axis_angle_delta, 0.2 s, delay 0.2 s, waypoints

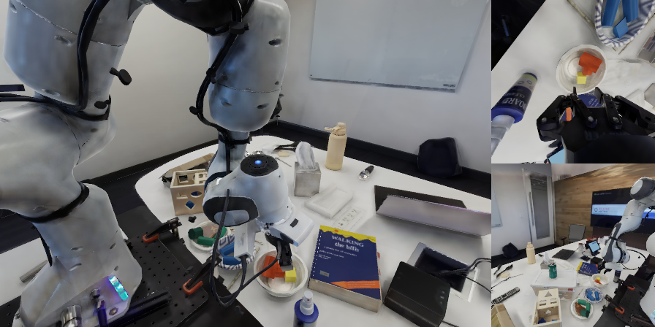R 383 -197 117, 30 -3 -95, 69 70 20, 48. Camera -20 -459 646, 62 64 -45, 71 -70 -2

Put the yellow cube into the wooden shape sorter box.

position: 1.3 0.2 -5.4; rotation: 0.12 -0.94 -0.33 3.2
